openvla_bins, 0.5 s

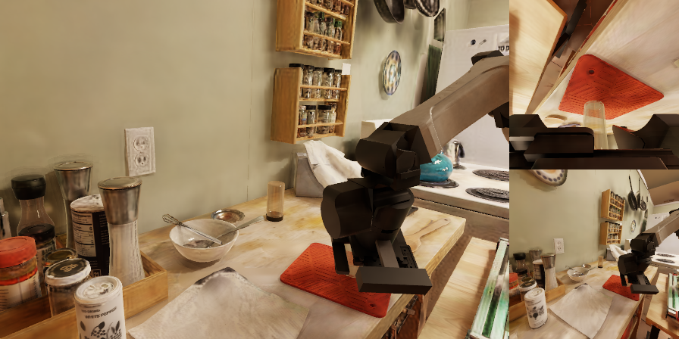R 195 147 589, 0 74 67, -100 -3 4, 74. Camera 336, 3 -97 -23

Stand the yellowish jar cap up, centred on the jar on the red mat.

132 90 125 74 119 129 255
